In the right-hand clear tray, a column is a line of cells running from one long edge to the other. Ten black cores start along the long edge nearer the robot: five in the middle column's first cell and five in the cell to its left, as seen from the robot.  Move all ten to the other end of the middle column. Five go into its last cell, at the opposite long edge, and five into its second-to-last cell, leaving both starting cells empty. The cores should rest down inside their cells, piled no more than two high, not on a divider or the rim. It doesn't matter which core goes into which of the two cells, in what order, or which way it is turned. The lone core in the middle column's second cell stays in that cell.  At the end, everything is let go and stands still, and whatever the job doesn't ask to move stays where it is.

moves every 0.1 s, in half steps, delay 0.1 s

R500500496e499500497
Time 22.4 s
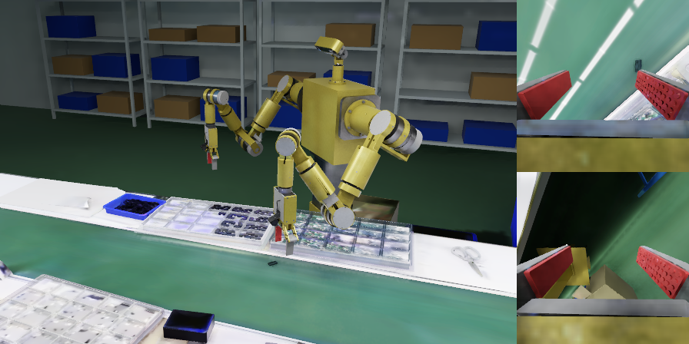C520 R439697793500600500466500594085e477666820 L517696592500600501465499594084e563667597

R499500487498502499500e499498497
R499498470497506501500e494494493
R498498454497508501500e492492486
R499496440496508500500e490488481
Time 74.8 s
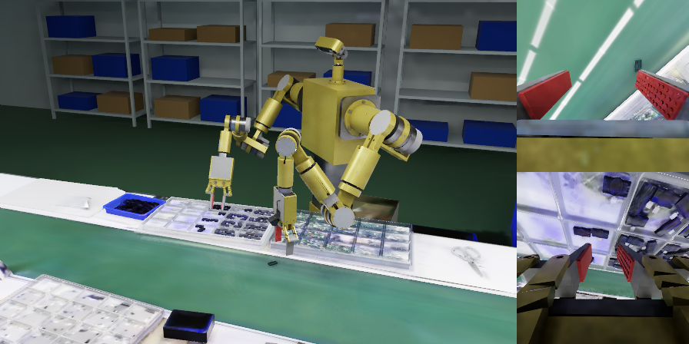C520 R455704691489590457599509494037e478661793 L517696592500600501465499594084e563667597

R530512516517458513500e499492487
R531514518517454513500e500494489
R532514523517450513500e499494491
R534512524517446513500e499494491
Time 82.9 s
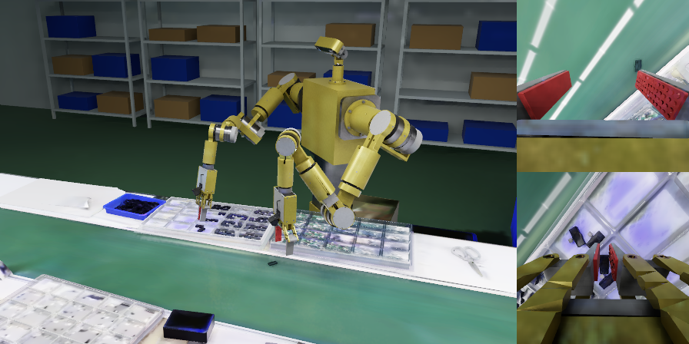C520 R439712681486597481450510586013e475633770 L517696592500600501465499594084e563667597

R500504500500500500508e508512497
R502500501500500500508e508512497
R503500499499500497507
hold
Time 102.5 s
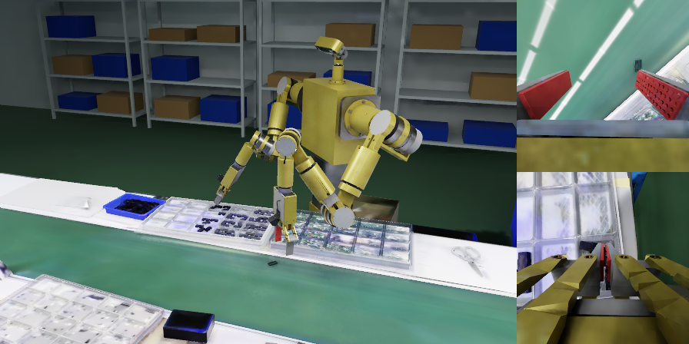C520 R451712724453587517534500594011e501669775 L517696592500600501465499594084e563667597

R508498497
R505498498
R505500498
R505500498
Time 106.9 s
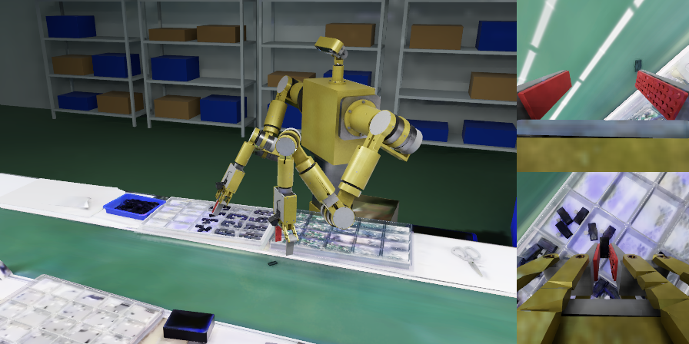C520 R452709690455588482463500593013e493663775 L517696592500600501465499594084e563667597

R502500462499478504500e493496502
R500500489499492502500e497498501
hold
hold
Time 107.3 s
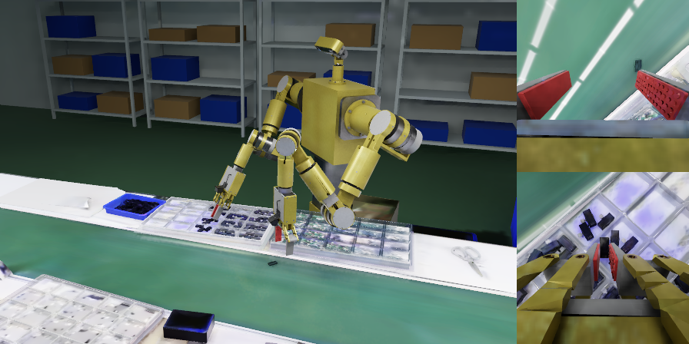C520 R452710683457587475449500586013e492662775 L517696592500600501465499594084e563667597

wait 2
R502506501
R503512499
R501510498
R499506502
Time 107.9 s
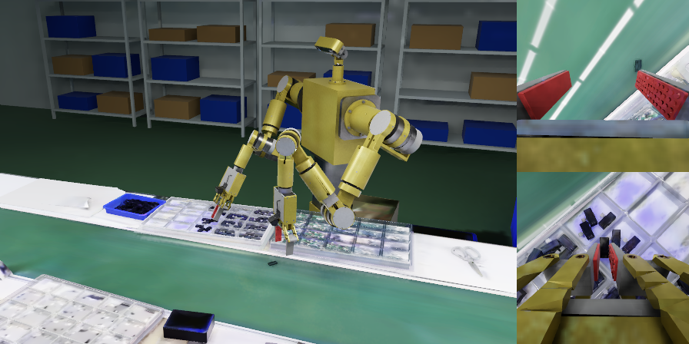C520 R452711683457587474449500586013e492662775 L517696592500600501465499594084e563667597

R499504502500500500508e512508496
R500502500500500500508e513506494
R503500499500500500507
hold
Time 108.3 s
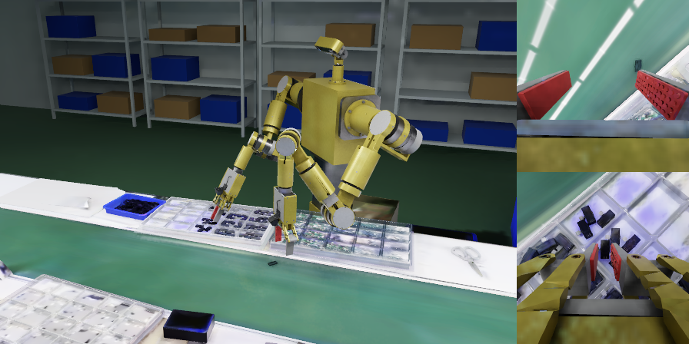C520 R452712683457587475449499586019e493663775 L517696592500600501465499594084e563667597

hold
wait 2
R500490500
R501480498
R503454499500500500508
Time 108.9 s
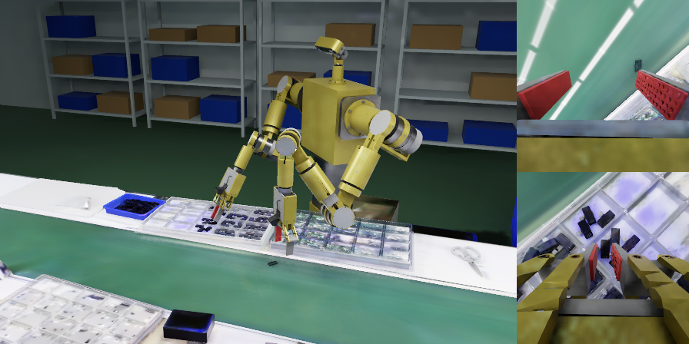C520 R452711683457586475449499586019e493663775 L517696592500600501465499594084e563667597

R500430500500500500508
R499456497500500500506
R499488497
R501500498
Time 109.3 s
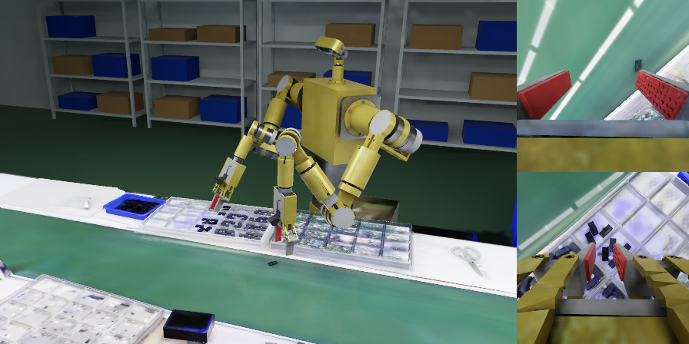C520 R452701683457586475449499586026e492659772 L517696592500600501465499594084e563667597

hold
hold
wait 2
R497506507500496500500e493506512
R486522525501488498500e478516541
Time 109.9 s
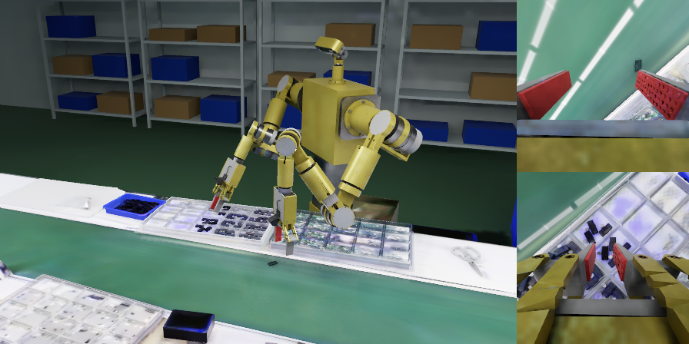C520 R452701683457587475448499586026e491660774 L517696592500600501465499594084e563667597

R474538552502478494500e458526576
R467542575502468494500e446528608
R465534592501462498500e443524632
R472522601500460500500e445512644
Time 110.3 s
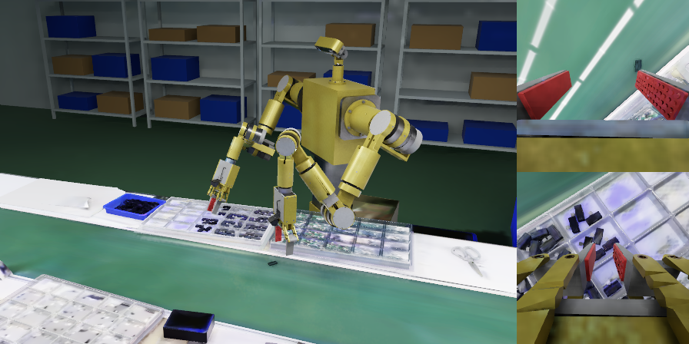C520 R448708694466588467431500573026e483664790 L517696592500600501465499594084e563667597

R479506601499462502500e454498643
R490494595499466504500e465488632
R497488574499472504500e475484604
R499490547499484504500e487488563
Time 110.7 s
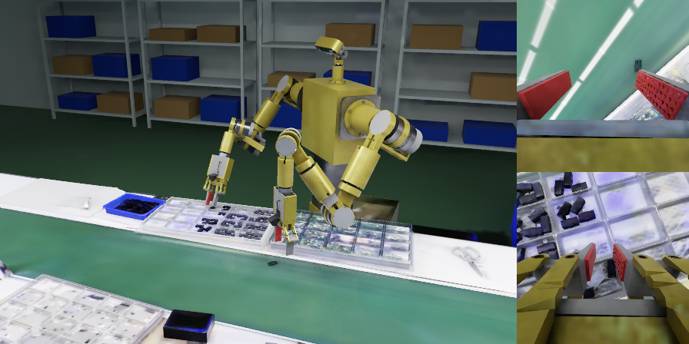C520 R445708713476587458413500550026e474664817 L517696592500600501465499594084e563667597

R497498520e495496524
R498500506
hold
hold
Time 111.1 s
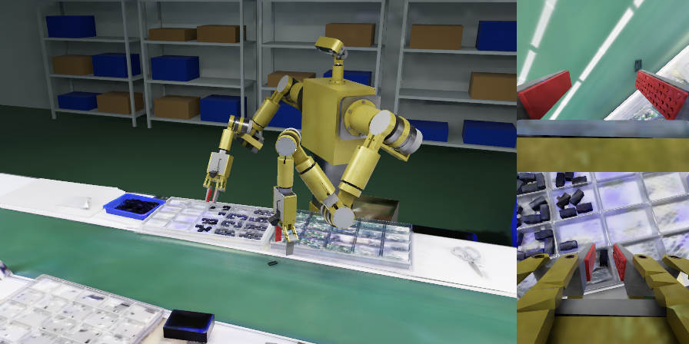C520 R445708718477587456411499546026e473663825 L517696592500600501465499594084e563667597

hold
R501512498500500500474
R499524497500498500474
R500528500502498501485
R500520500
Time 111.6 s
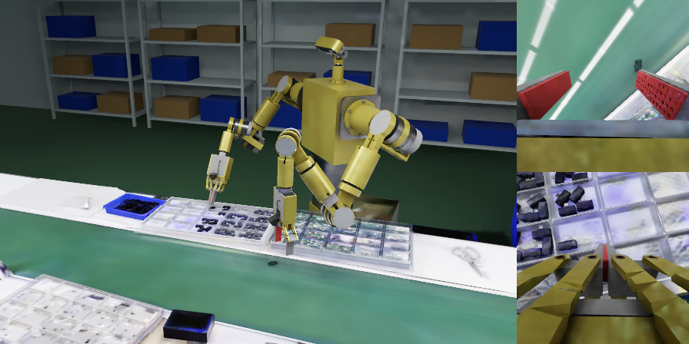C520 R445710717477587456411500545000e473664825 L517696592500600501465499594084e563667597

R500512500
R500512500
R502508501e511512498
Re510510497
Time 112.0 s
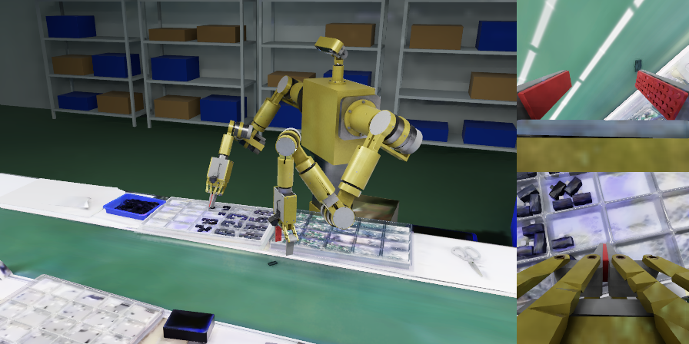C520 R444713717477587456411499545000e474665825 L517696592500600501465499594084e563667597

R507500498
R514500497
R517500496
R514500497
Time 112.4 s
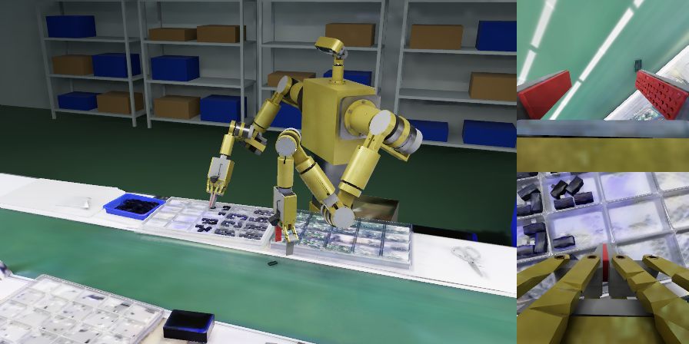C520 R446713717476587456411499545000e476666825 L517696592500600501465499594084e563667597

R505492498
R501484498
R501488503499500497525
R502496507498500499525e509508504
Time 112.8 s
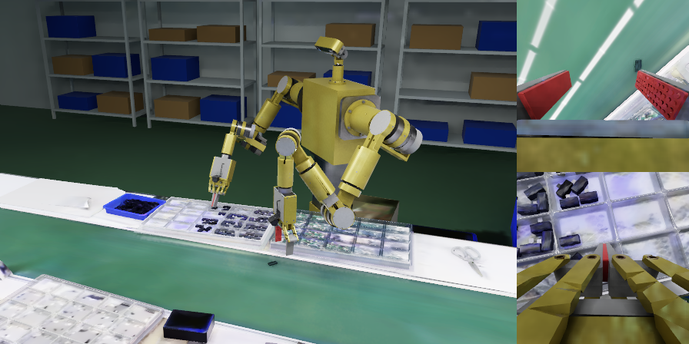C520 R448712717477587456411499545001e476666824 L517696592500600501465499594084e563667597

R503498508500500500521e511512500
R506500507
R502498505
R502500507
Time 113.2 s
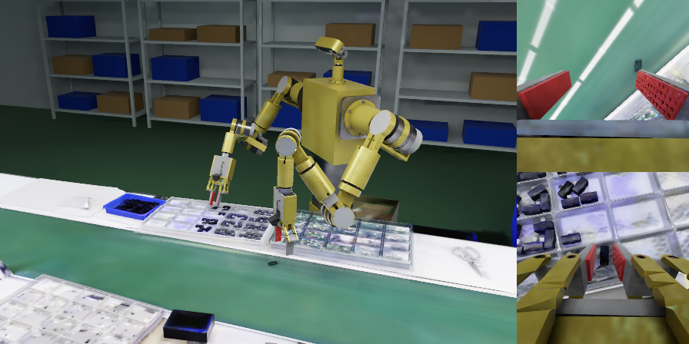C520 R448711718477587456411500545024e477667825 L517696592500600501465499594084e563667597

R502500505
R502500505
R502500505
R502500505
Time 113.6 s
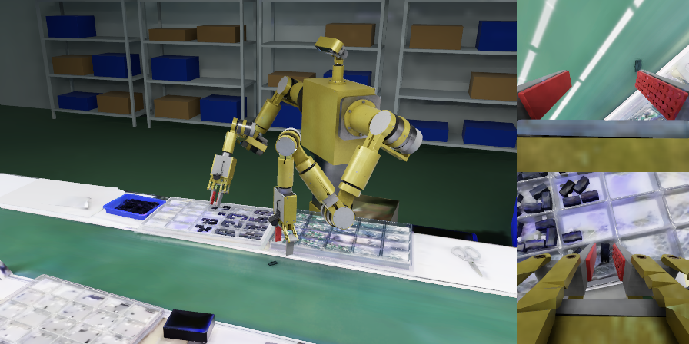C520 R449711719478587456411500545024e477668825 L517696592500600501465499594084e563667597

R502498505
R502492501
R501486496
R501492496
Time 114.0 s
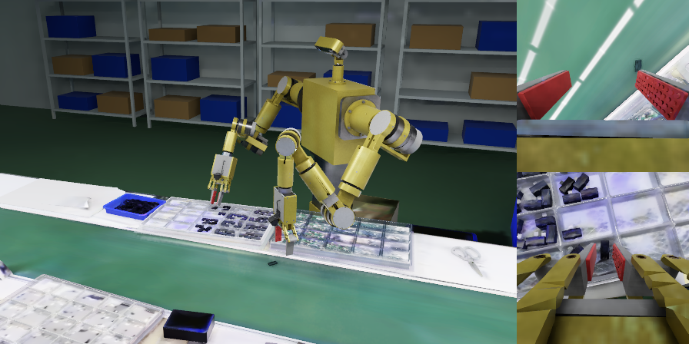C520 R449711720478587456411500545024e477668826 L517696592500600501465499594084e563667597

hold
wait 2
R501508503
R502518505500504500500
R503520503
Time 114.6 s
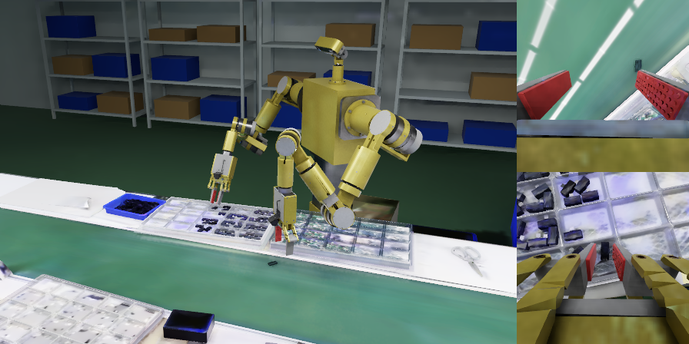C520 R449710720477587456411500546024e477668826 L517696592500600501465499594084e563667597

R504516501
R501514503
R499516502
R500510500500500500486
